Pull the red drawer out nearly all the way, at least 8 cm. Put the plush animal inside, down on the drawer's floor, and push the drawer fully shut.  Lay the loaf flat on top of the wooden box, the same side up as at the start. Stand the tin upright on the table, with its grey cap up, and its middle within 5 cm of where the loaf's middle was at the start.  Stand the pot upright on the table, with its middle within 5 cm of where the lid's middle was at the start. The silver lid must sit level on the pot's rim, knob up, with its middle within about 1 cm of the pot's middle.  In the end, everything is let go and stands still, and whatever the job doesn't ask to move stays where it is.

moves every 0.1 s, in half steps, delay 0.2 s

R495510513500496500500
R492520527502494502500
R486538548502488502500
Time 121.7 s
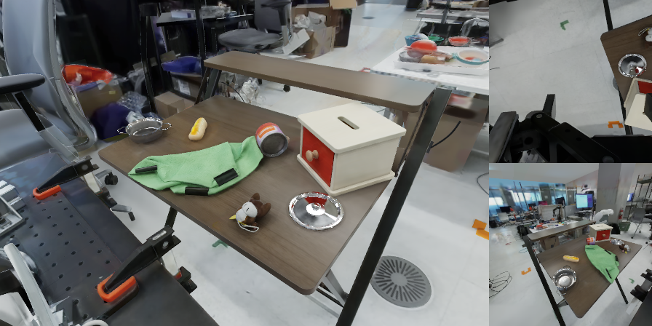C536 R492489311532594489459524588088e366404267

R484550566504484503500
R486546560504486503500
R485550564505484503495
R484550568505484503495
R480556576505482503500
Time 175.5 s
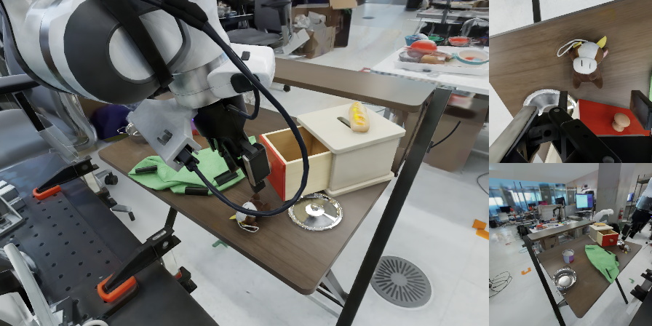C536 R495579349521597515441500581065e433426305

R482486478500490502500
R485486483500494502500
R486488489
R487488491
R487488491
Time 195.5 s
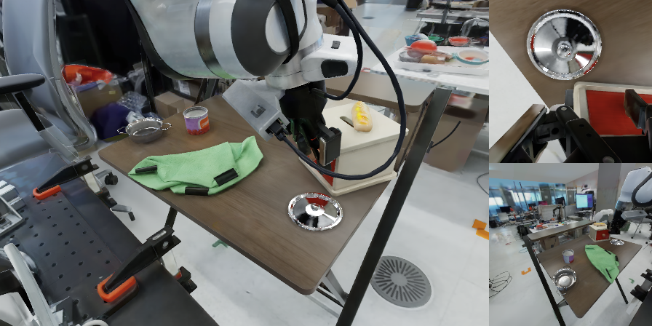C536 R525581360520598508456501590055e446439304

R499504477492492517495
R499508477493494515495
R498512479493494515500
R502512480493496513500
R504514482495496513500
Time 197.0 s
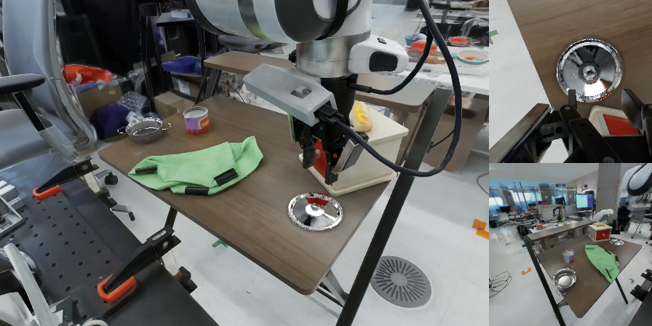C536 R524579351500600500447500585050e450441295

R502506500
hold
hold
hold
hold
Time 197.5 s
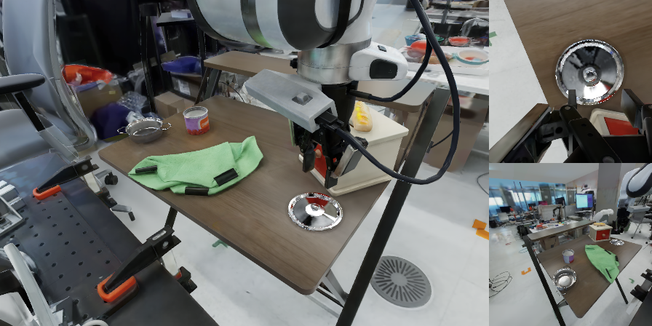C536 R525581351499600501447499585050e451442296

hold
R499498496
R499498496
R501498494
R501498496
R501498496
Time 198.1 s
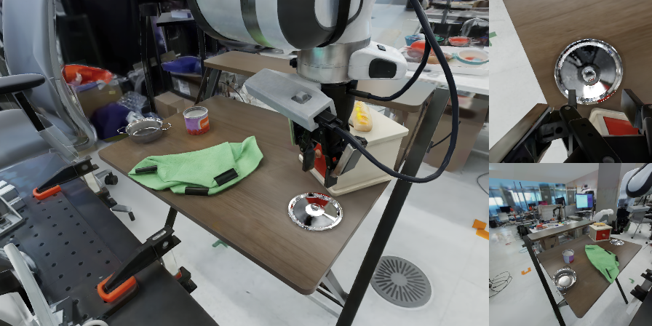C536 R525581352499600500448499585050e451442296

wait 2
R498518498500500500494
R498538498500500500494
R496556499500500500491
R498568502
R503568507
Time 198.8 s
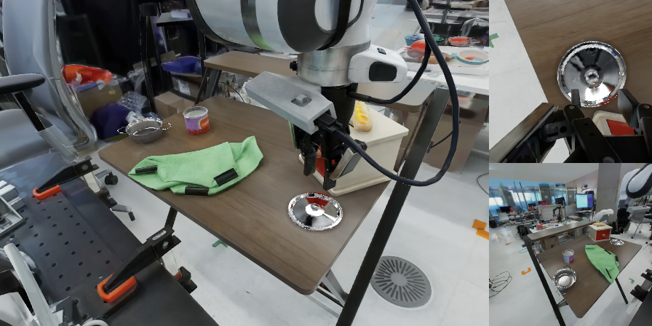C536 R524583350499600499448500585042e451444297

R509560508
R512550511
R514540511505500495500
R514536511505500495500
R512534511
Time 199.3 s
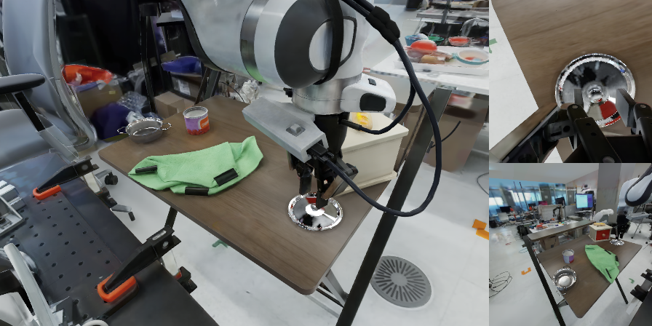C536 R523592350498600498448500585039e453448298

R511532508
R511532508
R511530508
R510524510
R510520510
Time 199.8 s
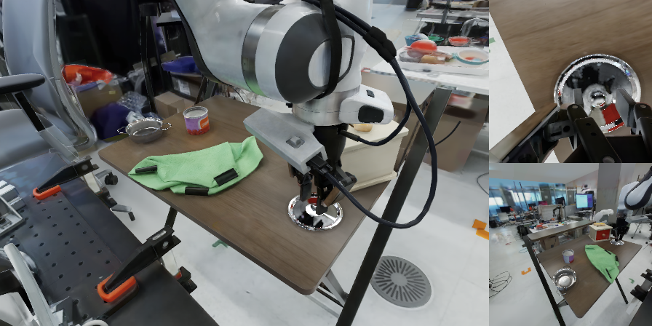C536 R523596350498600499448500585039e454451299

R510516510
R511514508
R511512508
R509512508
R507512507
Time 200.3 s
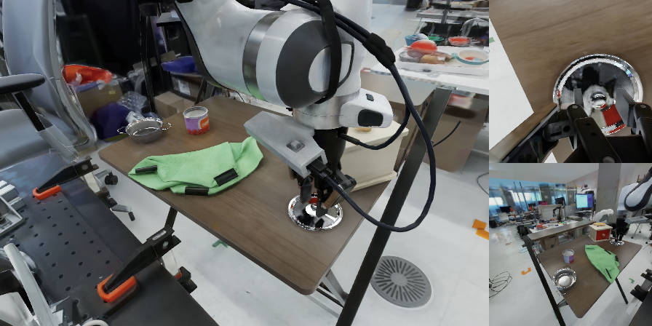C536 R523597350499600499448500585039e455452299

R505510505
R504506503
hold
hold
R500496498
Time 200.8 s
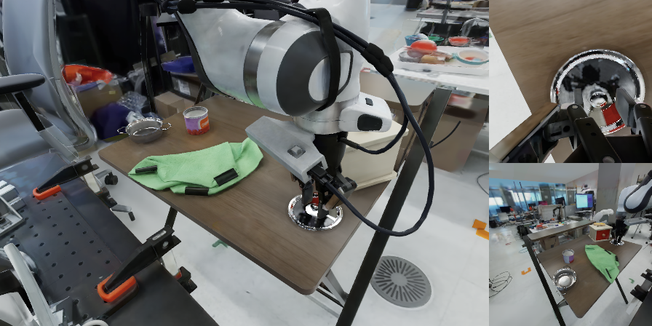C536 R524599351500600500448500585039e456454299

R498496498
R496498497
R496498497
R496498497
R496498497
R496498497
R496498497
R496498499500500502461
R496498499500498502461
R496498499500498502465
R496498499500498502475
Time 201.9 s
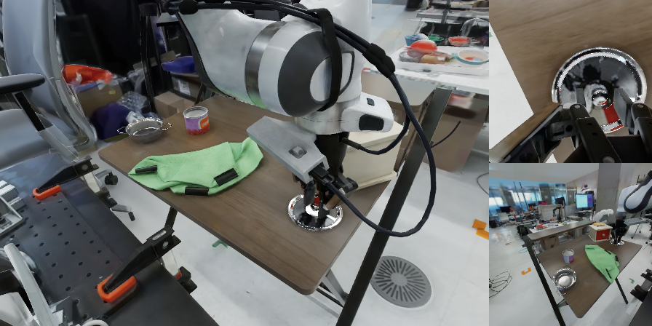C536 R525598351500600500448500585021e456454299

R496498499500498502483
R496498499500498502483
R496498499500498502483
R496498499
R496498499
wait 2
R492476500
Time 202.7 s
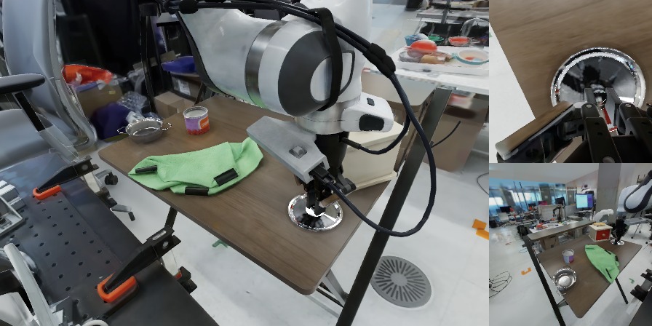C536 R524598351500600500447499585017e455453299

R485454501
R473418503
R463388501
R466406497
R473434494
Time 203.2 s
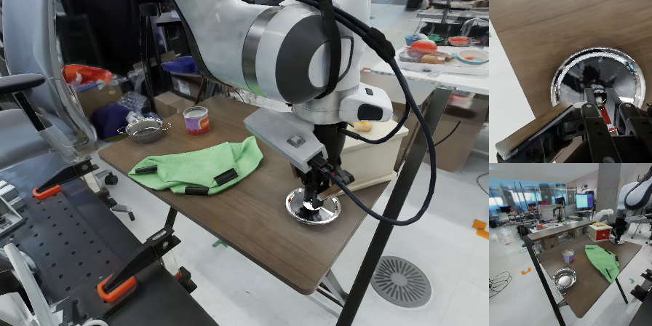C536 R522589352500600500446500584017e453448298

R479468494
R485490495502508500490
R490500500502508500490
R495498503502508500490
R501496504502506498490
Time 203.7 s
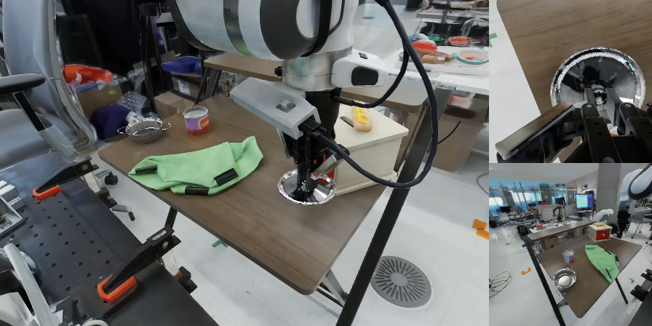C536 R519584351499600499446500584017e450441296

R503494505
R504496503
R504498503
hold
hold
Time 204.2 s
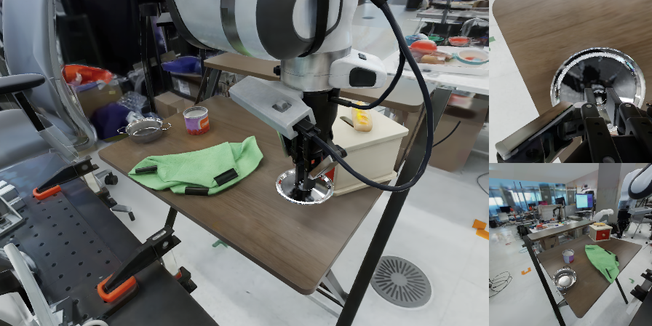C536 R519583351499600500448499585017e450441296

hold
hold
hold
hold
hold
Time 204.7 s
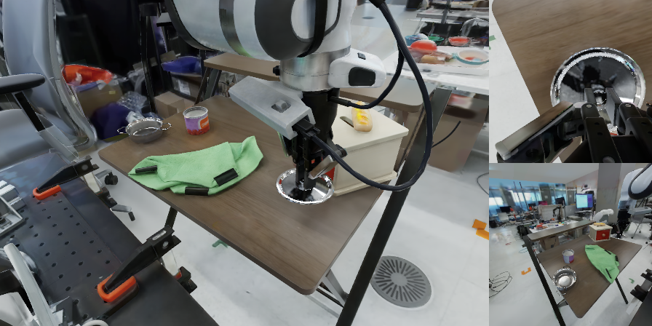C536 R519583351500600500448500585017e449440297

hold
R480496516500504500490
R461492533500506500490
R439488549500510500490
R425484558500510500490
R421480559500512500490
R442484535500508500490
